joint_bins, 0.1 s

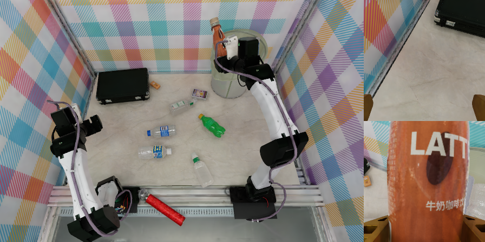R joints 15 99 110 -41 -3 -10, 485 -172 370, 83 27 -49, 37 -92 12, 54. L joints 25 50 59 -53 1 0, 235 415 253, 65 29 -70, 42 -91 0, 91. Camera -159 -1 970, 50 1 -87, 0 -100 -2

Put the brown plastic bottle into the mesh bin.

124 132 128 135 128 131 87 128 128 128 128 128 128 253
